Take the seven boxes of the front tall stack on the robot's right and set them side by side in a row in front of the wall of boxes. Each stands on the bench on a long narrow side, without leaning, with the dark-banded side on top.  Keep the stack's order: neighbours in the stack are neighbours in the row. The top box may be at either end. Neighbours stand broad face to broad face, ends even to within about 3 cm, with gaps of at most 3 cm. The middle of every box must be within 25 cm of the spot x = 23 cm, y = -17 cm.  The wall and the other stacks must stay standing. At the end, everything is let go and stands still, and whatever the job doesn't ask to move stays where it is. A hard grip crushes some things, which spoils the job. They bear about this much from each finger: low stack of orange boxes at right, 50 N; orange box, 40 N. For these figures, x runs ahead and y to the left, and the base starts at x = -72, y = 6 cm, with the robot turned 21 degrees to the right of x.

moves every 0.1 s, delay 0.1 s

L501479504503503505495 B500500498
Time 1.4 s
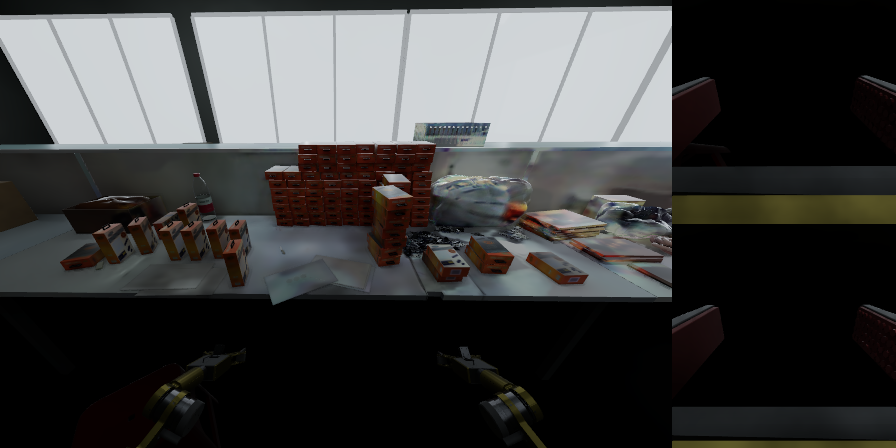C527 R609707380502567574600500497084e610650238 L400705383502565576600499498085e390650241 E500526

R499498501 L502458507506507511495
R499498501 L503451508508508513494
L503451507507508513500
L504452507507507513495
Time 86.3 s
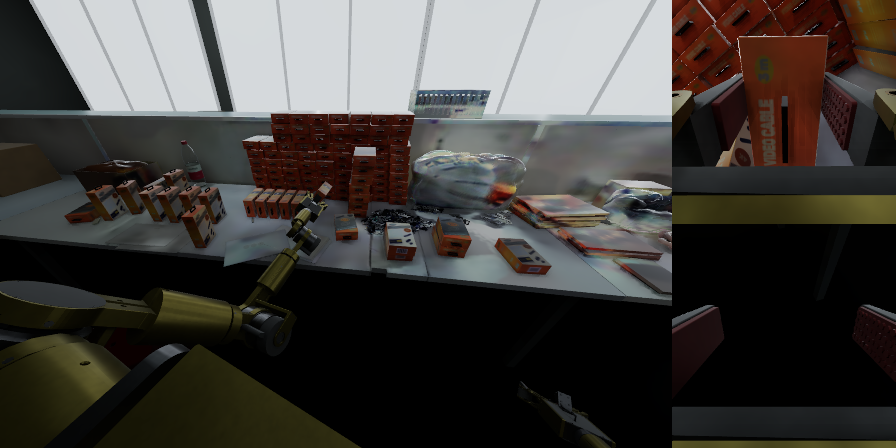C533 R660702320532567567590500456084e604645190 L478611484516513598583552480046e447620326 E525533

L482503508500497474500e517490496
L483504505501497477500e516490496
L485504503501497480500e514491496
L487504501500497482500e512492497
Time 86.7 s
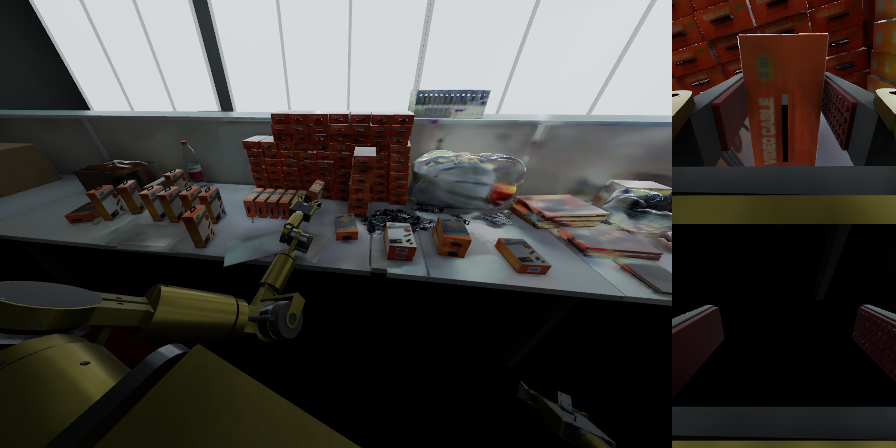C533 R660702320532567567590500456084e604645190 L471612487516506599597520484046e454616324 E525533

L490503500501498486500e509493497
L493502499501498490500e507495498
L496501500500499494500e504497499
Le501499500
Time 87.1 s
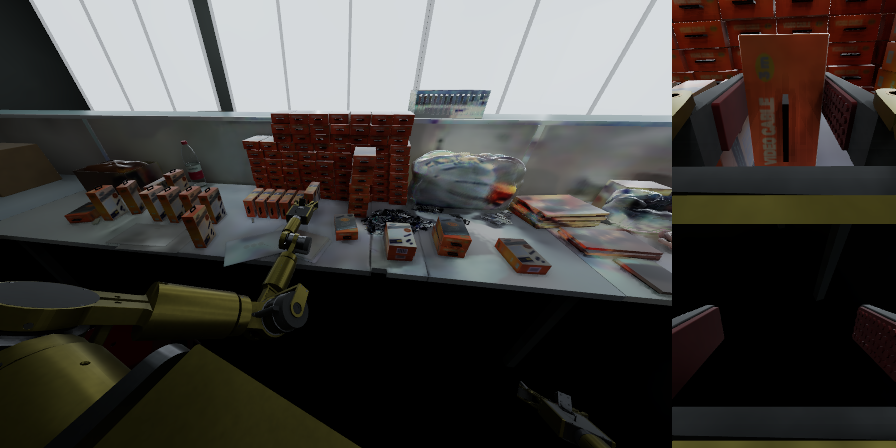C533 R660702320532567567590500456084e604645190 L467615487514503599599502486046e458614323 E525533

L500498500
L500498500
L500498501
L500498501
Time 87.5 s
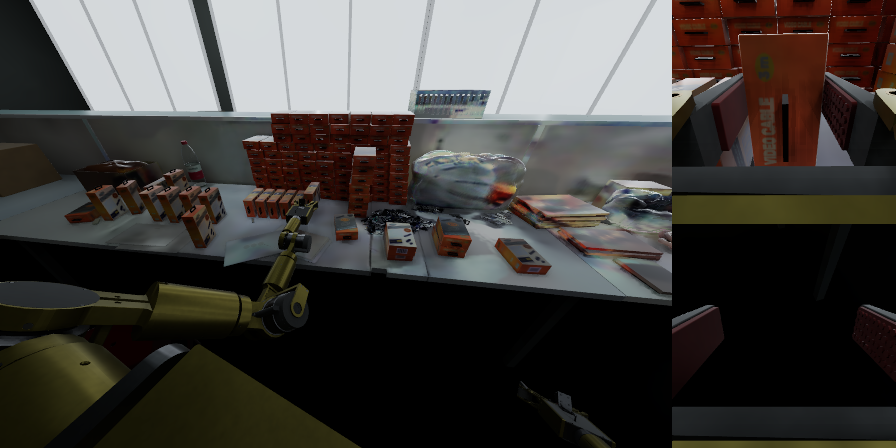C533 R660702320532567567590500456084e604645190 L467615487514503599599500486046e458614322 E525533

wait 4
L500506500
L499512500
L499514500
L499513500
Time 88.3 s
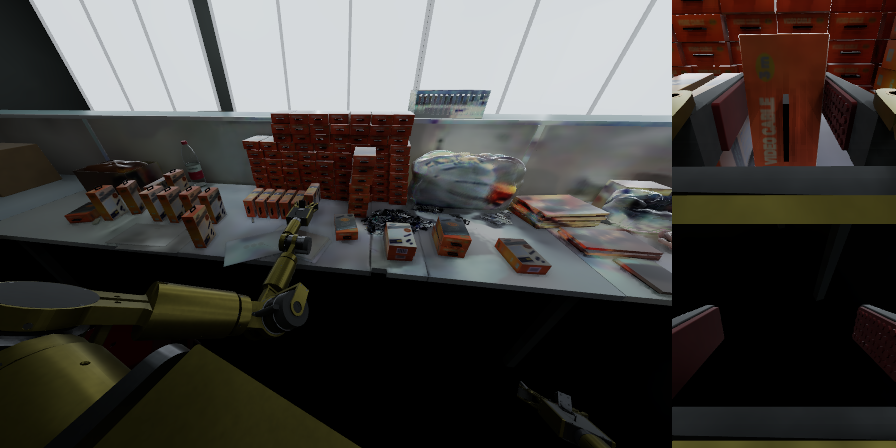C533 R660702320532567567590500456084e604645190 L467618487514502599599500486046e458614323 E525533

L498514499
L498514499500500499500
L499514500
L499514500
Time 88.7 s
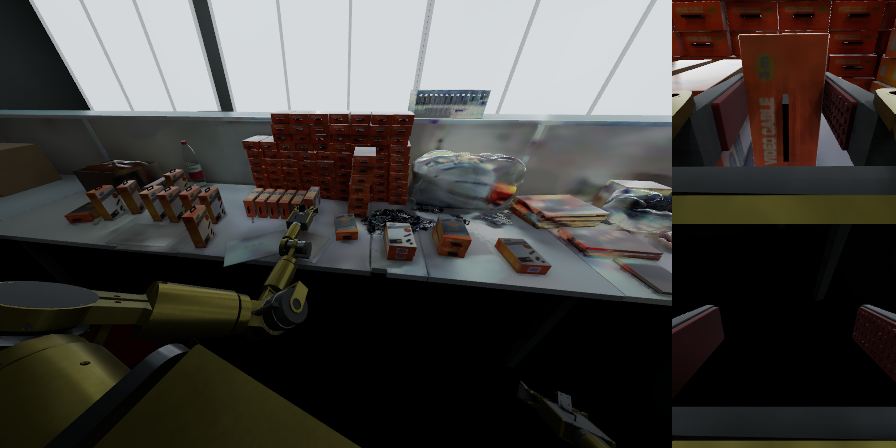C533 R660702320532567567590500456084e604645190 L467623486514502599599499486046e457614323 E525533

L499510500
L499507500
L499506500
L499504501
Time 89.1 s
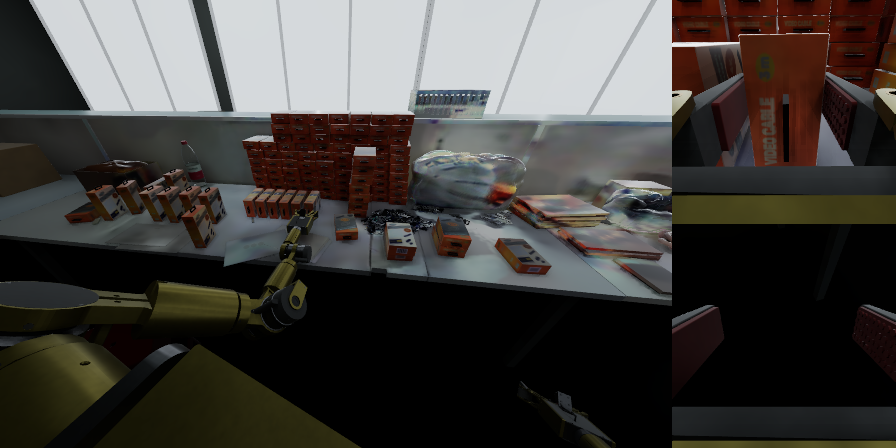C533 R660702320532567567590500456084e604645190 L466628486514502599599499486046e457614323 E525533

L499503500
L500502500501499500514
L500501500501499500507
hold
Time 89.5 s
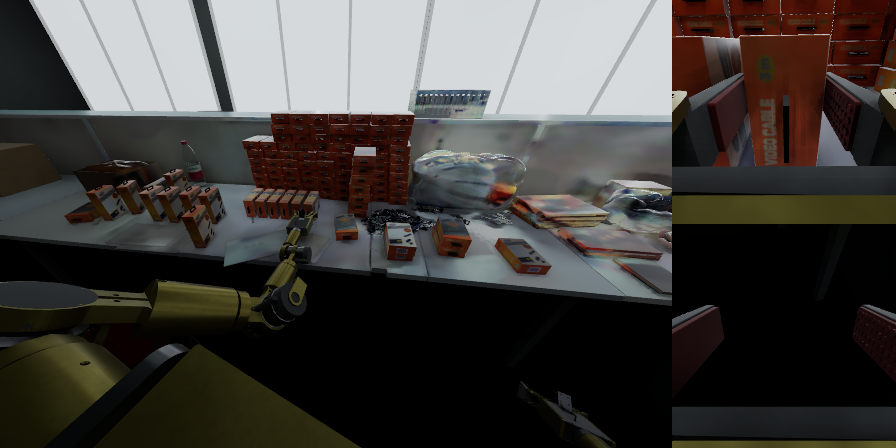C533 R660702320532567567590500456084e604645190 L466629487513501599599500487051e457613323 E525533

hold
L497486479
L494473459
L496472450500501501495
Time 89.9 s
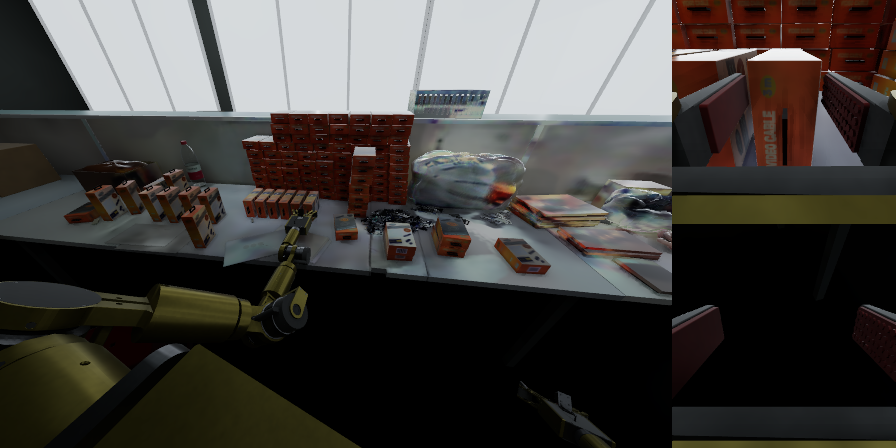C533 R660702320532567567590500456084e604645190 L465624481513501599599499487053e457617318 E525533

L496472450500501501495
L498485471500500501492
L500498492500500500492
L500500500500500500492
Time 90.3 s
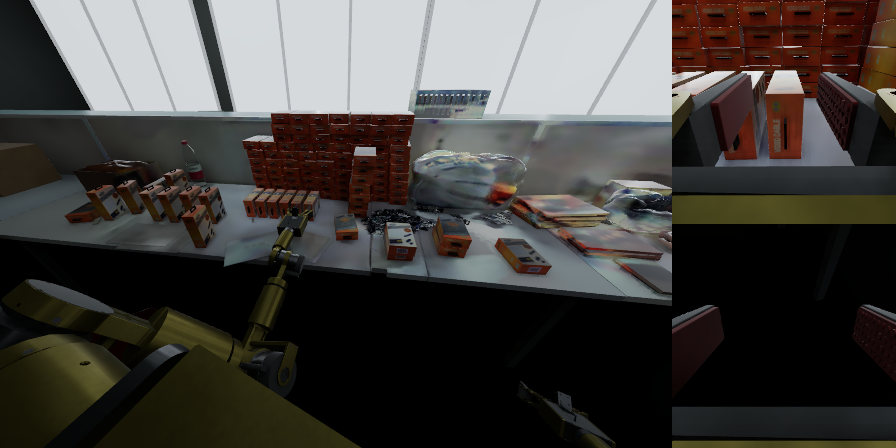C533 R660702320532567567590500457084e604645190 L463615466513501599599500487044e452630303 E525533

L500500500500500500492
L500500500500500500493
L500500500500500500494
hold
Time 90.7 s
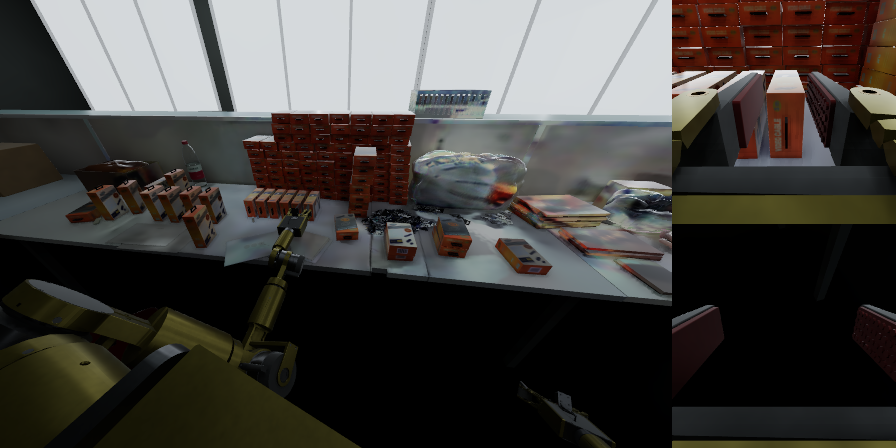C533 R660702320532567567590500456084e604645190 L463615466513501599599500487031e452630303 E525533

hold
hold
L503499500500501502500e497501501
L510495500500502507500e493503504
L519491499499504515500e489504507
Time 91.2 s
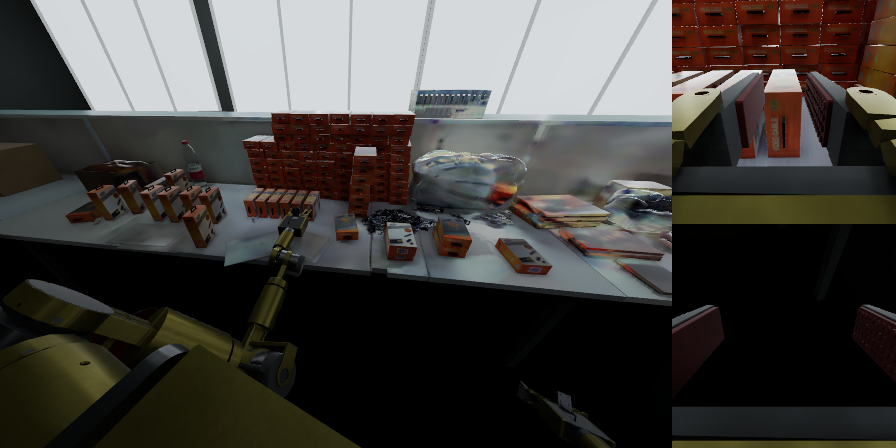C533 R660702320532567567590500456084e604645190 L465615466514502599599502486030e450630304 E525533

L528488495500506522500e485505510
L537488490500507526500e482506511
L542493484500508531500e479506513
L545497476501510535500e477506514
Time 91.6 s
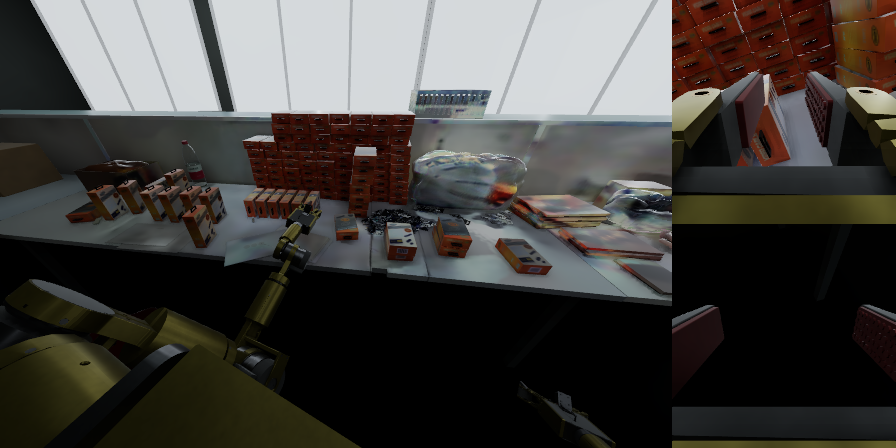C533 R660702320532567567590500456084e604645190 L478611463521509597591535477030e444632308 E525533

L546505468501511537500e476505513
L544512461501512538500e476504513
L538519455501512538500e476503513
L531525452500512537500e478502511
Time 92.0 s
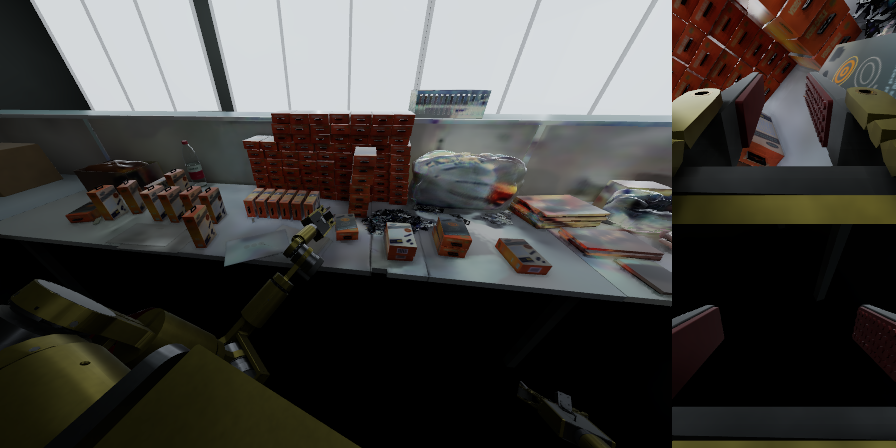C533 R660702320532567567590500456084e604645190 L496615448527523593552578466030e434634313 E525533

L523529451500511535500e481501510
L516528454501510530500e483501507
L510525461501509525500e485501505
L505520470500507519500e489500504
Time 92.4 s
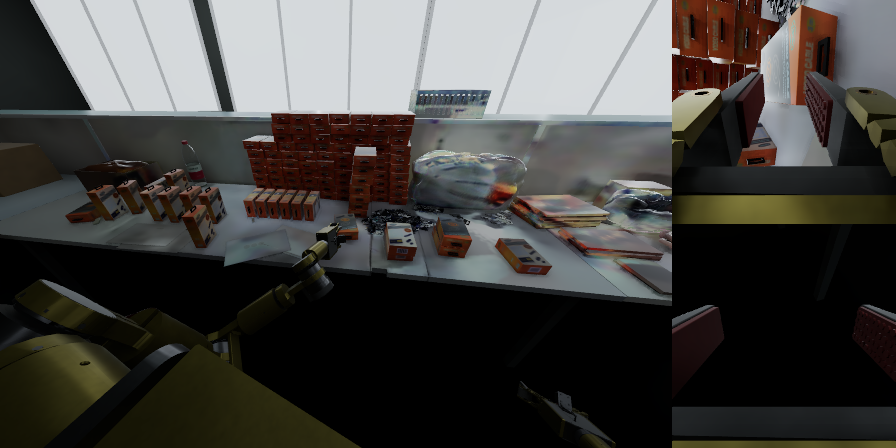C533 R660702320532567567590500456084e604645190 L505627429526537589504592461030e426635317 E525533

L502512482500504511500e494500502
L501504494500502504500e497500500
hold
hold
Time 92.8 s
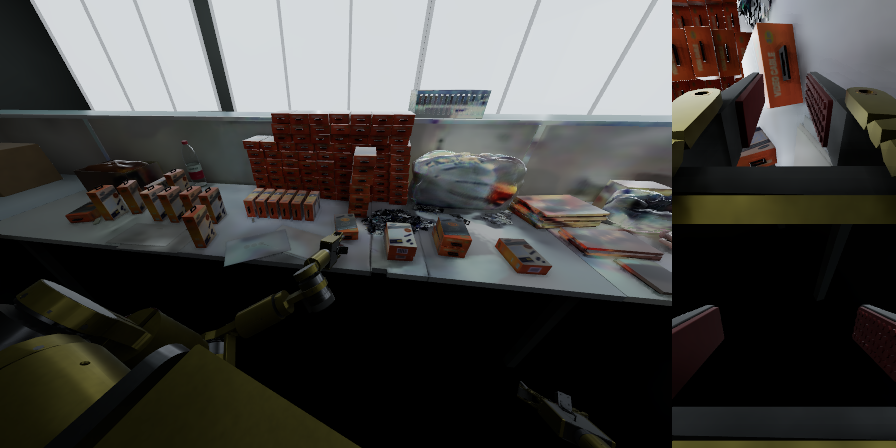C533 R660702320532567567590500456084e604645190 L506631422526540588489592461030e424635318 E525533

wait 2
L502502504500497500495
L505505509500495500495
L507505511500494499492
L507504512500494499492
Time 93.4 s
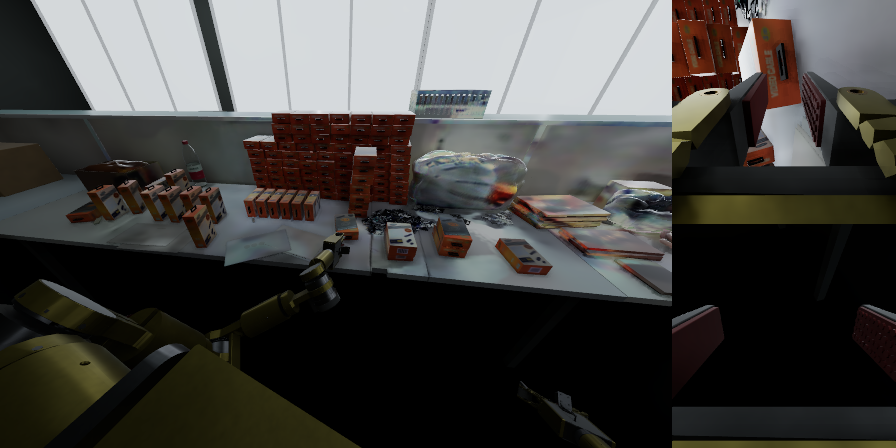C533 R660702320532567567590500456084e604645190 L507633425521540589490591461024e428634318 E525533

L507503511500494500492
L507503510500494500500
L507504510500494500500e512488513
L507504511500494500500e511486516
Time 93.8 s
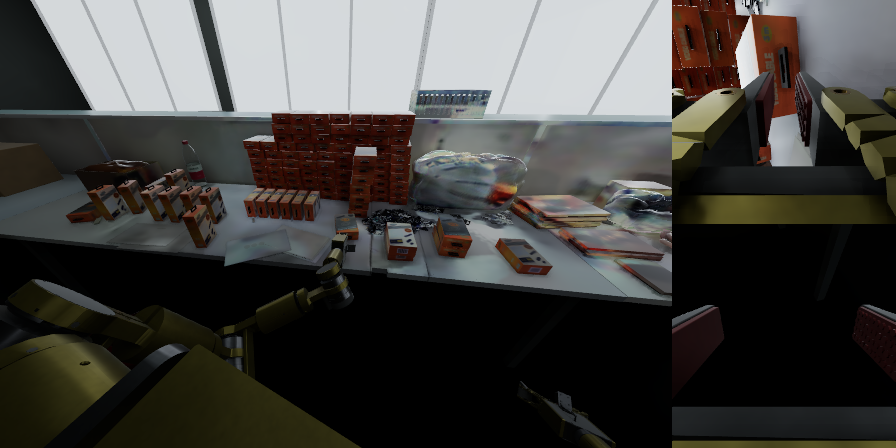C533 R660702320532567567590500456084e604645190 L509635429513540591494592460015e436631320 E525533

L507503512501494500500
L507503511501495500500
L505503510
L502503510e498490514
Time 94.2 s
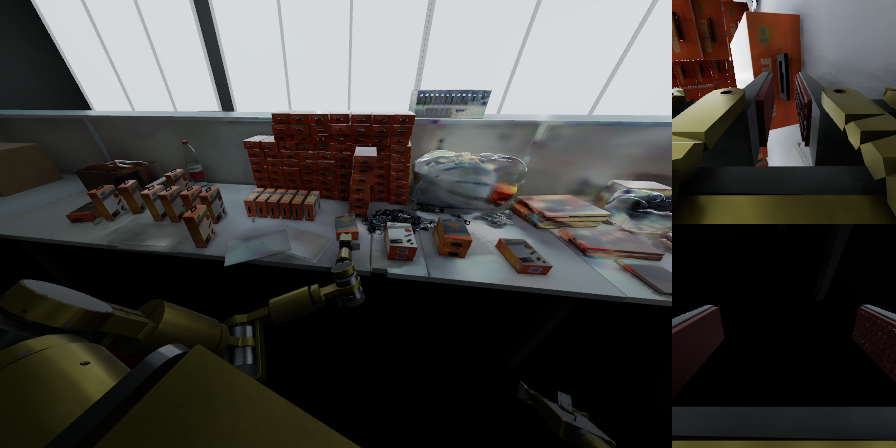C533 R660702320532567567590500456084e604645190 L512637434506540592497592460015e441627324 E525533

L500503509e495491516
L499501508
L500501505
L500501503
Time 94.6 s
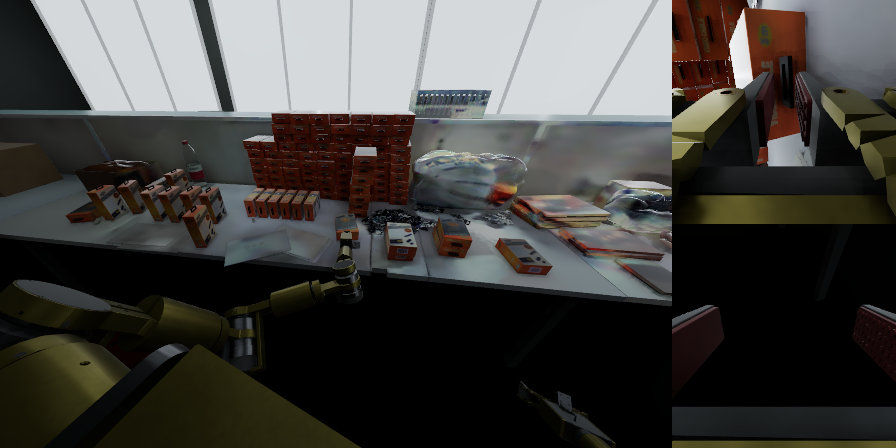C533 R660702320532567567590500456084e604645190 L512638437506540592497592461015e440624328 E525533

L501501502499500500495
L500500501499499500495e497494509
L500499500500499500494e495494510
L500498501
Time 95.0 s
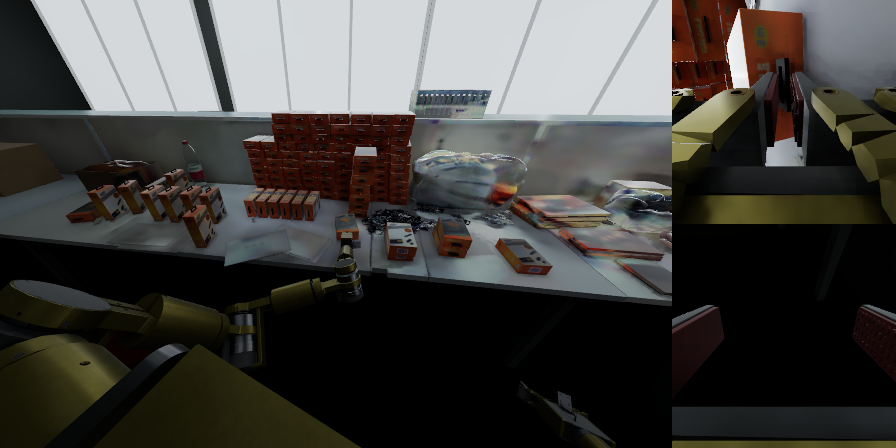C533 R660702320532567567590500456084e604645190 L512639438506540591498591460008e439623330 E525533

L500492502508500498495
L500485503516500497495
L499485503514500499500
L499484503510500499500
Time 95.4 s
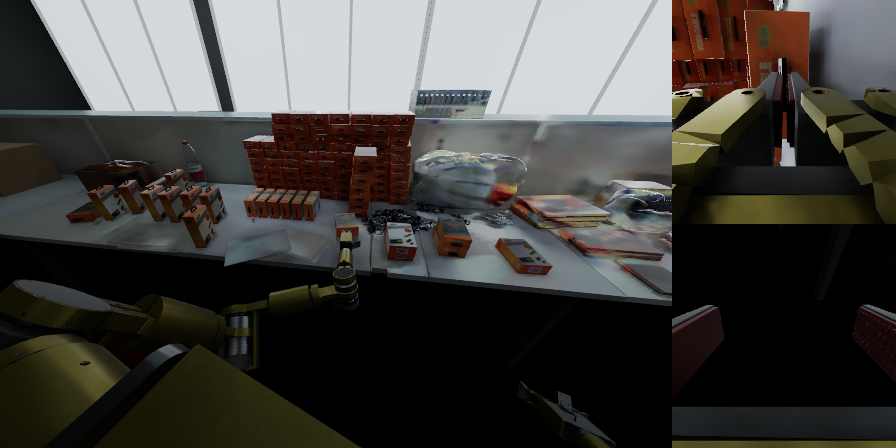C533 R660702320532567567590500456084e604645190 L512634439506527596500596473002e437624330 E525533

L499490502505500499500
L499498501
L500500501500500500506
hold
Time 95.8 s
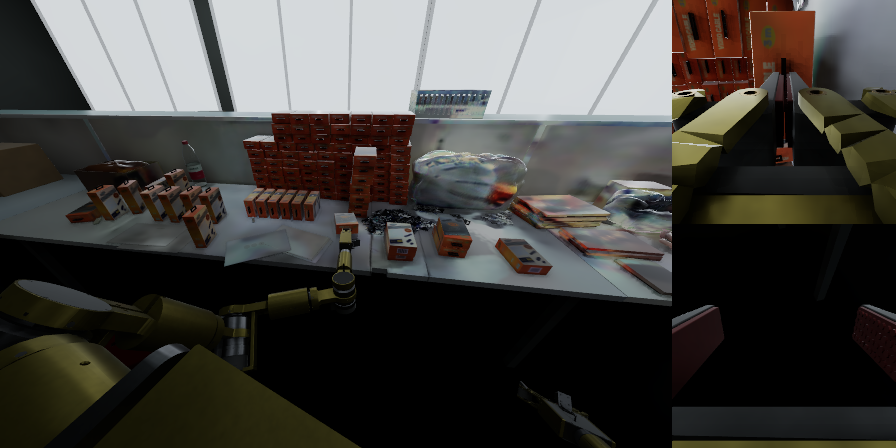C533 R660702320532567567590500456084e604645190 L512630440506520598501598479001e435624330 E525533

hold
hold
hold
hold
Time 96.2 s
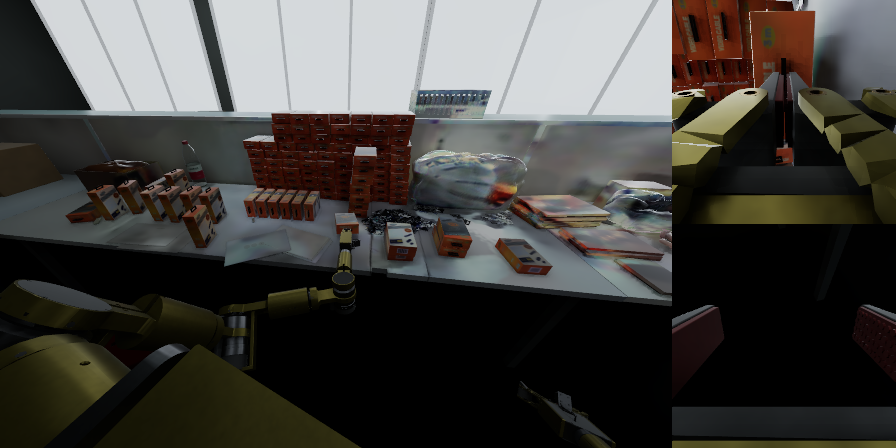C533 R660702320532567567590500456084e604645190 L512631440507520598501598480001e435625330 E525533

hold
L495497500501499492500
L490494501501499484500
L492497501500499490500
L491497501500499491500
L489495502501500487500
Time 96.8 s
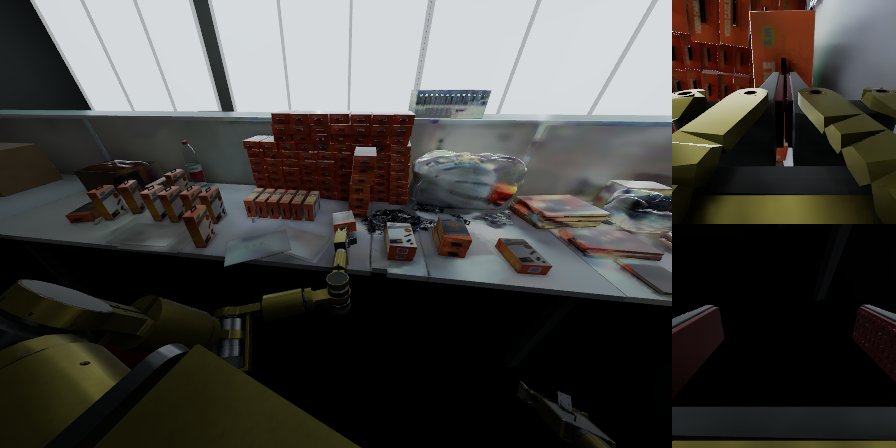C533 R660702320532567567590500456084e604645190 L509629440508518598517597481001e431626329 E525533

L489497502501500489500
L489498502500499490500
L487497502500499488500
L487497501500500488500
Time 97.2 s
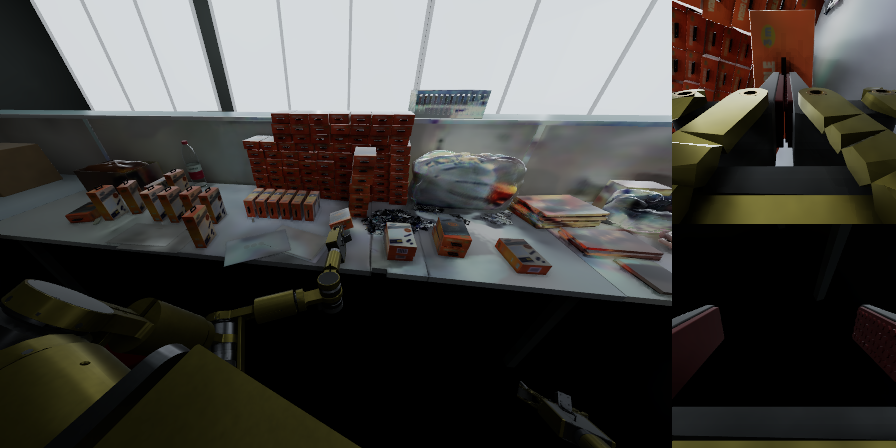C533 R660702320532567567590500456084e604645190 L505627441511516598534592482001e426629328 E525533

L487497503500500489500
L487497505499499488500
L487498506499499488500
L488498507500500489500
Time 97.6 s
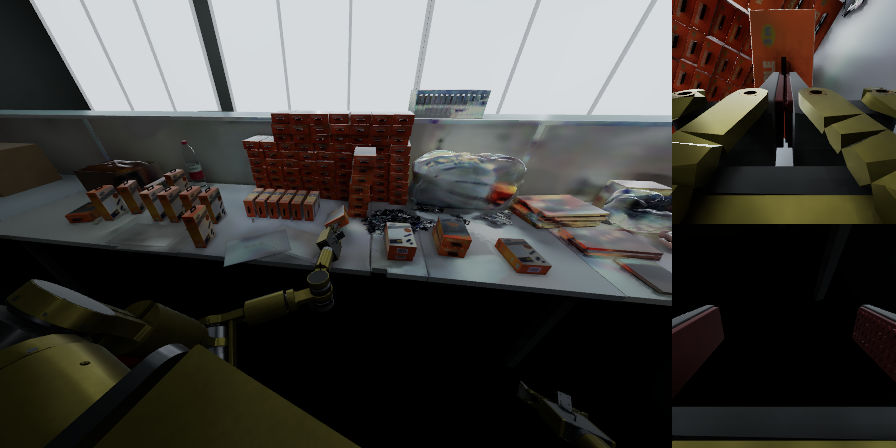C533 R660702320532567567590500456084e604645190 L499626442513514598551584481001e420631326 E525533

L489499509500500489500
L489499509500499489500
L491499507500499493500
L492499507499500493500
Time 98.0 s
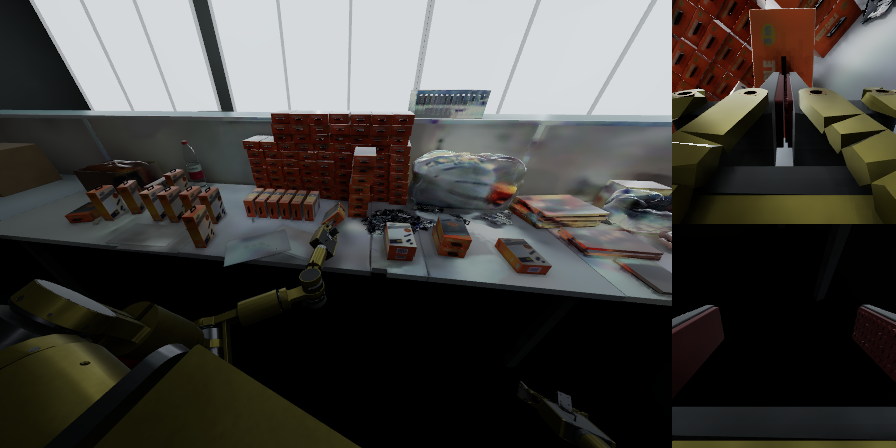C533 R660702320532567567590500456084e604645190 L495625446514512598564575482001e416632325 E525533

L491499509499500490500
L490499510500499490500
L492499508500500493500
L492499509499500492500
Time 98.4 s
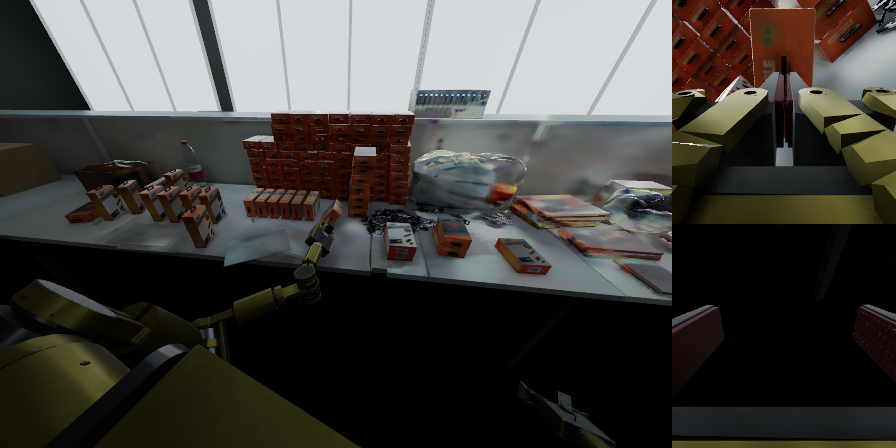C533 R660702320532567567590500456084e604645190 L492625449516510598573565481001e414632324 E525533

L491500511499499490500
L491500511499499490500
L493499509499500493500
L493500509500500492500
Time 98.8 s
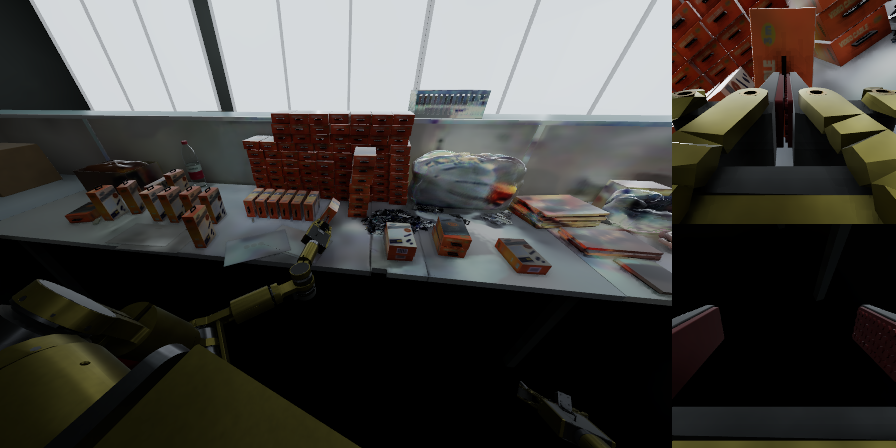C533 R660702320532567567590500456084e604645190 L488625453517510598582554481001e412632324 E525533

L493500511500500490500
L492501512499499490500
L493500509499499492500
L495500510499499492500
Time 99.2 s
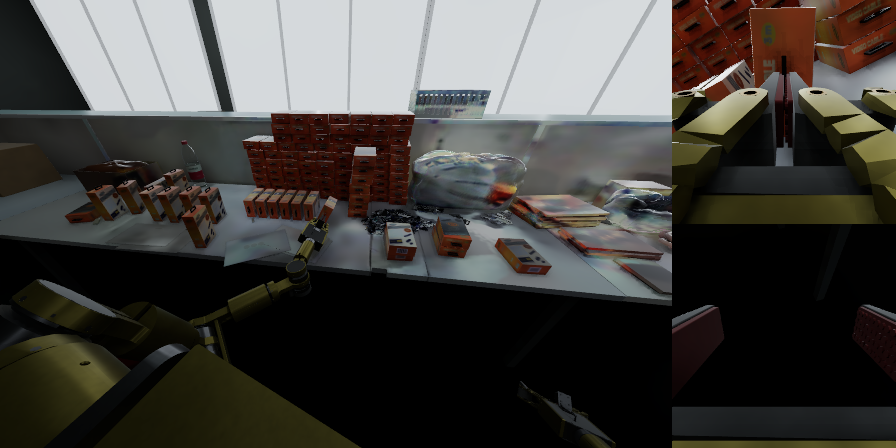C533 R660702320532567567590500456084e604645190 L485625458517508598589542481001e412632324 E525533

L494501512499498490500
L494500513499498490500
L496500509499499493500
L496500510499498492500
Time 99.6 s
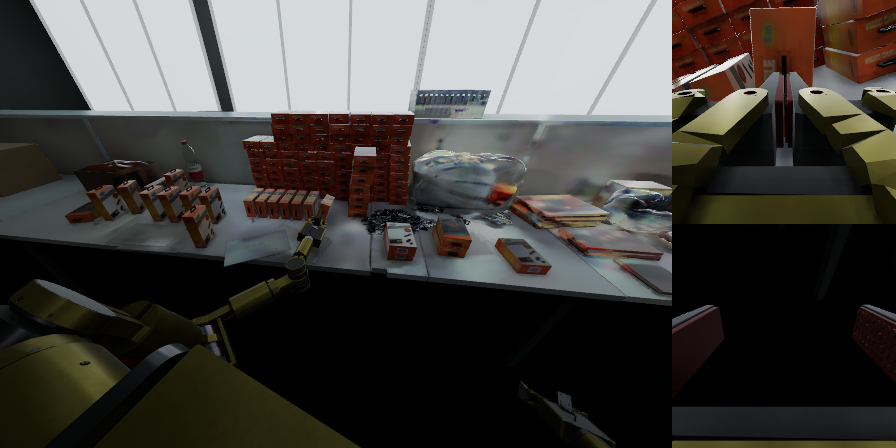C533 R660702320532567567590500456084e604645190 L483625462516507598594529482001e413632325 E525533

L496501513499498490500
L497501513499498489500
L497501509500498493500
L498501510500498493500
